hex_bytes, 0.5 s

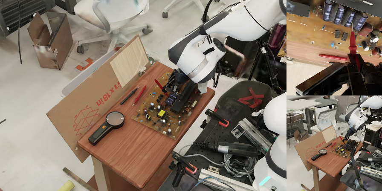R 99 1076 899, -52 85 9, -18 -1 -98, 9. Camera 1165, 0 78 63, 100 0 0

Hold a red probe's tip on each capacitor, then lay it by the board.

801809802800800800FFF
